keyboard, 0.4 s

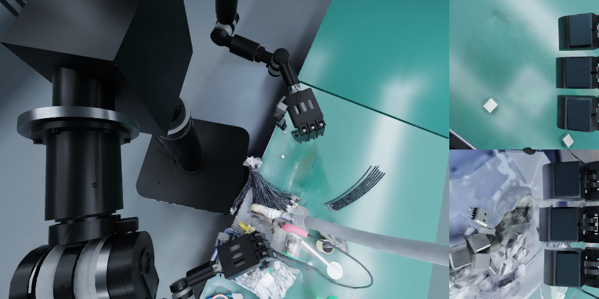R 113 889 -95, 33 91 -24, -90 38 21, 16, tips -111 -72 125, -92 -90 122, -68 -108 122, -46 -127 115. L 275 816 357, 2 99 12, 83 5 -55, 31, tips -112 68 129, -101 102 127, -78 123 128, -54 140 120. Base. Camera 920, 0 95 32, 100 0 0

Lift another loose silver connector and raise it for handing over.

R> a2 f1 s3 x1 thumb -1 0 0 L> x1
